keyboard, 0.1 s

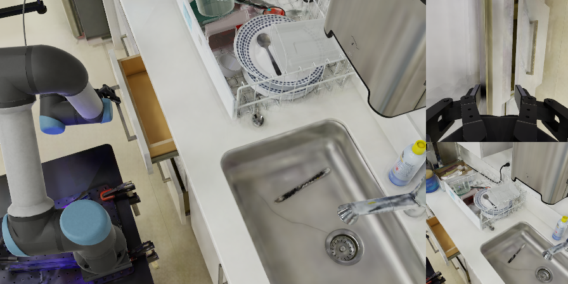R -355 1539 1048, 61 76 22, -71 65 -26, 46. Camera 1419, 0 86 50, 100 0 0

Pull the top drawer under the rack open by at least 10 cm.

> a4 s1 x1
